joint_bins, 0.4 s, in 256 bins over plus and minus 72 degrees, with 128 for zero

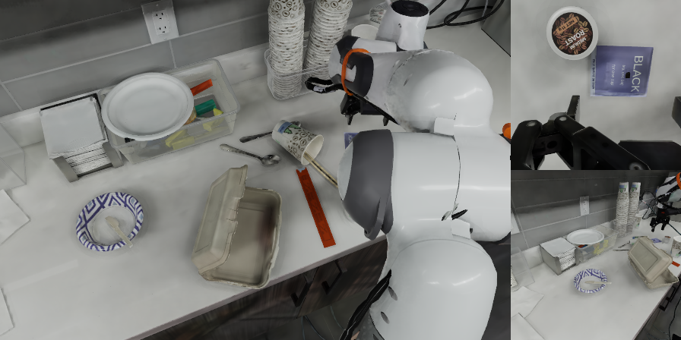R joints -46 28 -1 -98 1 127 -10, 460 -485 77, -1 0 -100, 61 80 0, 88. Camera 99 131 907, 42 -31 -85, -58 -81 0

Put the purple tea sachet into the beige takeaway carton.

128 131 128 127 128 132 128 255
